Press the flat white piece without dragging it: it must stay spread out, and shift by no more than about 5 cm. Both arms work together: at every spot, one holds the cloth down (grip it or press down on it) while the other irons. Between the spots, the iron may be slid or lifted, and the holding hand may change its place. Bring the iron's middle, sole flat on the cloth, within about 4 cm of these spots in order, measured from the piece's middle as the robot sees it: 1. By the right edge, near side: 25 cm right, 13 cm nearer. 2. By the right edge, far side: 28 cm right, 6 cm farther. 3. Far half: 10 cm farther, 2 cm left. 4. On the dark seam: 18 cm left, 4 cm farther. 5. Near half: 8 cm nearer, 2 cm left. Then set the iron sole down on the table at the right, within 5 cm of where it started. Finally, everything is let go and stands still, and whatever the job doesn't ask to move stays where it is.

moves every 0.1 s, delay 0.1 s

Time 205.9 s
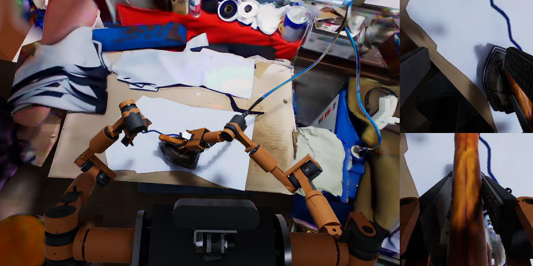C567 R475811371440577522535500594031e588773316 L437791368491599507568500573072e397761332

R497497500
R497496500
R498497499
hold
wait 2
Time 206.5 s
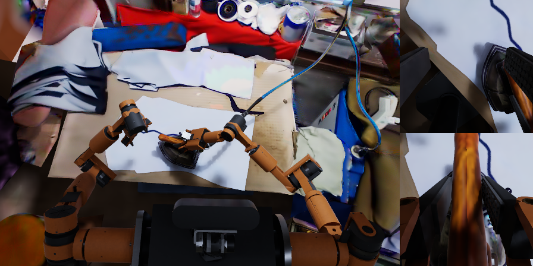C567 R474811371439576522534500594031e589773315 L437791368491599507568500573072e397761332

hold
R507500504499501500490e505502499
R529502513497506502490e520508494
R557505522496512504490e541515485
R587509530495516504490e558519476
R612511532495519503490e569518467
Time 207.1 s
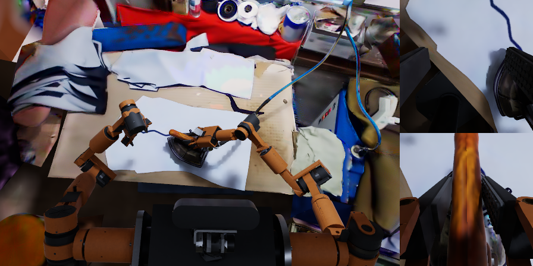C567 R491811376438574526545506589031e600777310 L437791368491599507568500573072e397761332

R630510528497521502490e577514459
R640506520499522499490e580506452
R641501509501521496490e577497450
R630495500502517494490e570490451
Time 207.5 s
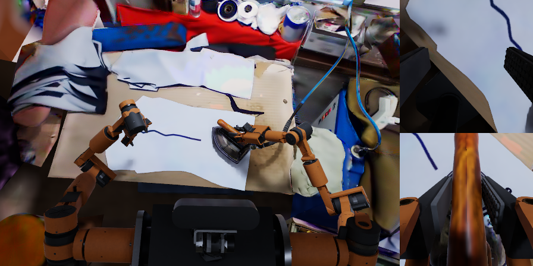C567 R545812384447574542570510571031e630781292 L437791368491599507568500573072e397761332

R610491494502514493490e558485457
R582490491502510493490e543485466
R548493493502505495490e525490479
R519498497e510496491
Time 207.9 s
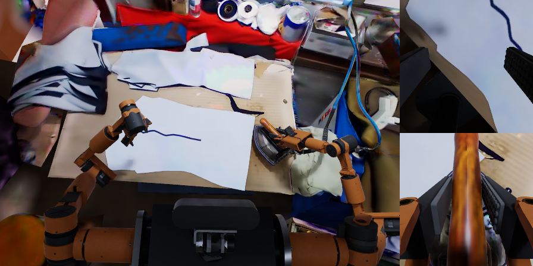C567 R585808380462576552582501558031e651776275 L437791368491599507568500573072e397761332

R505500500
hold
hold
hold
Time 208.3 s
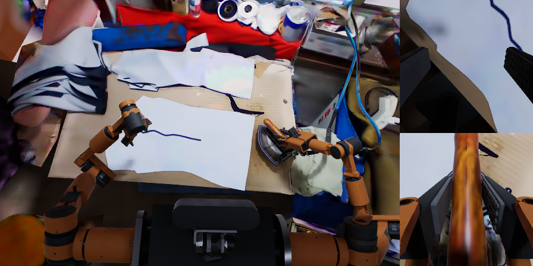C567 R588808379462576553582501557031e653775273 L437791368491599507568500573072e397761332

R501506500
R501512500
R501515500
R501515500
R501514500
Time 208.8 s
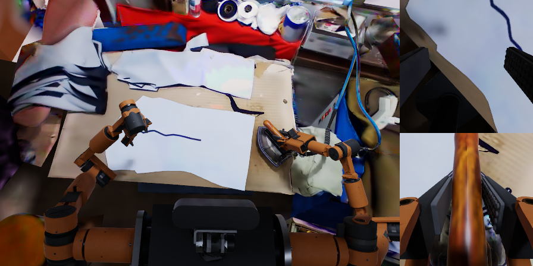C567 R588812379463576553582500557031e652776271 L437791368491599507568500573072e397761332

R500514500
R500514500
R500508499
R500508500
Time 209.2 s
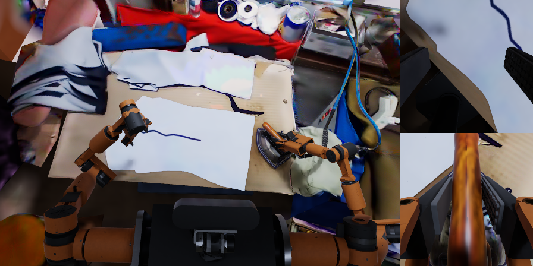C567 R588818379463576553582500558031e652777269 L437791368491599507568500573072e397761332

R500511500
R501510499
R501508500
R500507500
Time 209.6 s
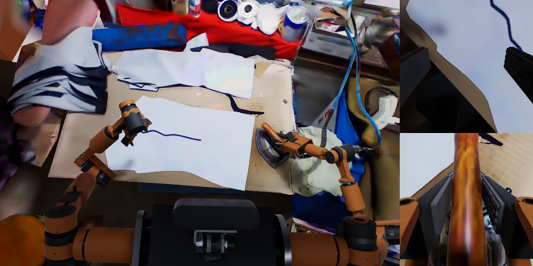C567 R588820380462575554582500557031e651778268 L437791368491599507568500573072e397761332

R501507499
R501505498499500500540
R501503498499500500540
R501502498499500500539
